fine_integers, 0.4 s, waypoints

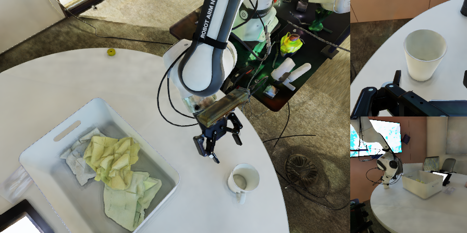R 492 329 130, 6 79 -60, 100 -8 -1, 87. Camera 745 374 773, -30 -34 -89, -75 67 0
49217,32890,13002,-17473,-16053,-8611,8742

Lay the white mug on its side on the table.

49509,34384,11386,-17379,-15736,-9009,8768
